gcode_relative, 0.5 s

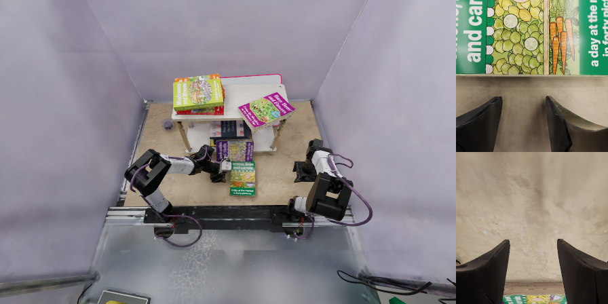R 186 -350 54, -1 -11 -99, -100 6 0, 53. L 200 18 22, -6 -80 -60, -100 6 2, 50. Camera -176 -3 952, 49 1 -87, 0 -100 -1

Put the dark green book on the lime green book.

T1 G91 G1 X0.0 Y0.0 Z0.0 A0.0 B0.0 C0.0 S53.1
T2 G91 G1 X-2.8 Y-39.9 Z0.3 A0.0 B0.1 C-0.1 S50.9
